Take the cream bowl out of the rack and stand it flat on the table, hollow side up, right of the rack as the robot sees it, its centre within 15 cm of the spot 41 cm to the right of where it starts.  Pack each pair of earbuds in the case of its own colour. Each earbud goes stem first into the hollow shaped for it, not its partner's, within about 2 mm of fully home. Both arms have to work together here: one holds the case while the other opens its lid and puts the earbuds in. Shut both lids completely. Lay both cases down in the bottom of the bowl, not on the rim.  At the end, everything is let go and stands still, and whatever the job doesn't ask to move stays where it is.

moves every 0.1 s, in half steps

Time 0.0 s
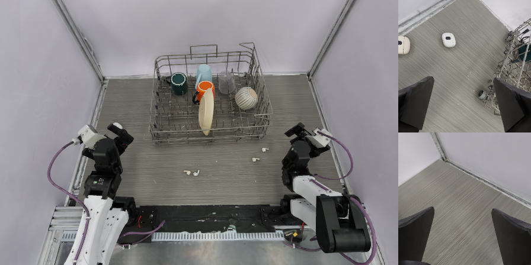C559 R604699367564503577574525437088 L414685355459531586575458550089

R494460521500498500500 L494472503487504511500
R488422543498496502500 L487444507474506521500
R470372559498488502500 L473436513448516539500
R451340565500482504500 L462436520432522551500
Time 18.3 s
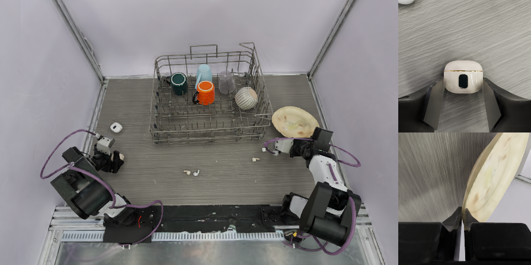C559 R600720366490571569502431572004 L401730354533560573591498459054

R510544517523498490497 L499496506
R516532524521498490497 L500498504
R517524528521500490497
R517514528521500492497
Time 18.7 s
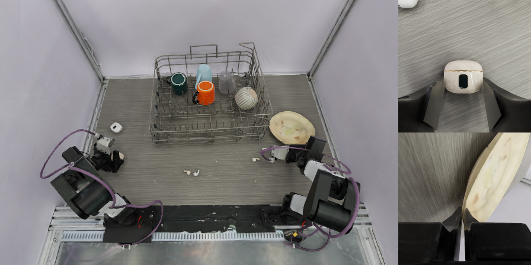C559 R600729367491569572500428569004 L401729355534559574591499459054

R516514522517500494497
R513512515511500495497
R511510509506500497497
R510506503
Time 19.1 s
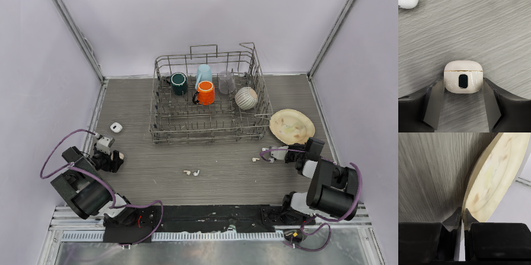C559 R601731369492565575498424565004 L401729355534559574591499459054

R508504499
R506504499
R506502499
R506504497
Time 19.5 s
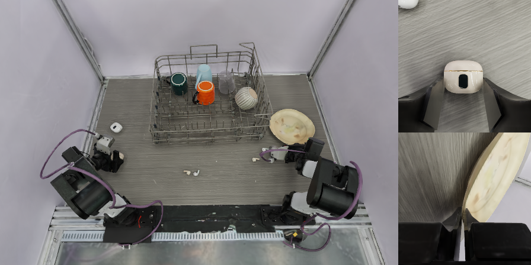C559 R601731369492565576498424565004 L401729355534559574591499459054

R506502497
R504502498
hold
hold
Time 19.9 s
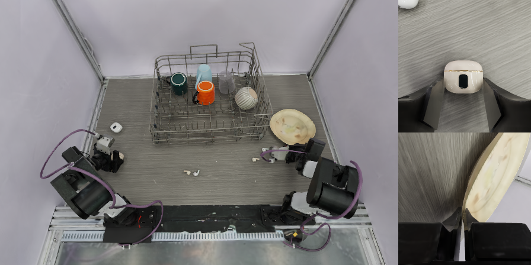C559 R602731369493564576498424564004 L401729355534559574591499459054

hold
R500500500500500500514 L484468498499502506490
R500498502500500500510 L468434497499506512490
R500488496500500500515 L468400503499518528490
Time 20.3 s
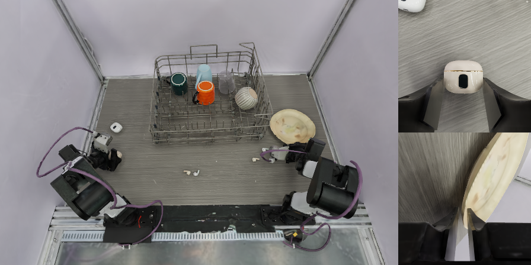C559 R602731369493564576498423564015 L398724356532559574591502458051

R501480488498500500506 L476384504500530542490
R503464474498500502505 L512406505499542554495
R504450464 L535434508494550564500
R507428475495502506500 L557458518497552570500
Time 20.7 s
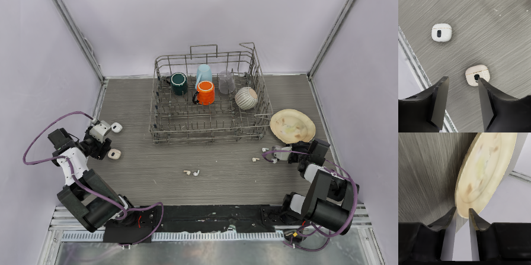C559 R604725367494562578498421562020 L398705361531562572577529443042

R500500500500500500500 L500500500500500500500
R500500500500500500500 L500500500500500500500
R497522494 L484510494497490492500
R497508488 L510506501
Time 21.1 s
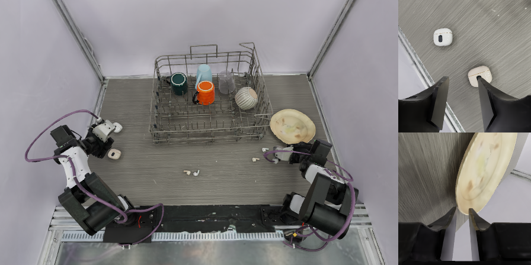C559 R604725366494562578499422562020 L399704362531562572574532441042

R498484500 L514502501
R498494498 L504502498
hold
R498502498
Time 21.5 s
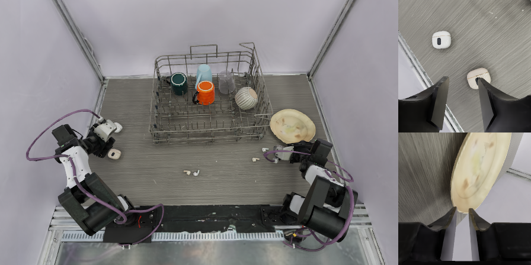C559 R604723366495561579498421561020 L399704362531562572573533440042

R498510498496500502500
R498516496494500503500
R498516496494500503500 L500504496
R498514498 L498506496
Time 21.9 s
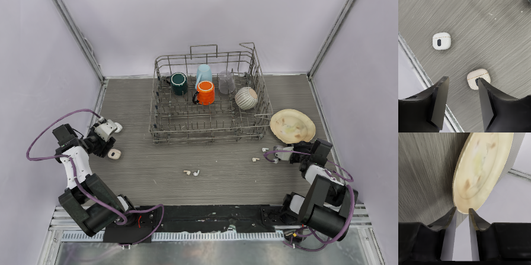C559 R604724366495562578499421562020 L400704362531562572573533440042

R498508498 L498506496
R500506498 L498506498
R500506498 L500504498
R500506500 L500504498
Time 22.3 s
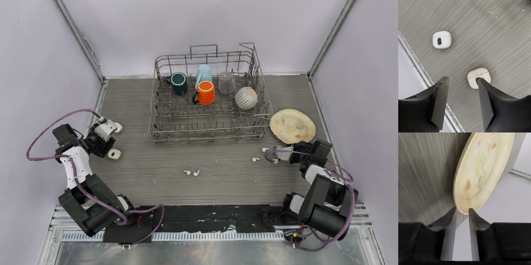C559 R604725366494562578499422562020 L399704362531563572573533440042

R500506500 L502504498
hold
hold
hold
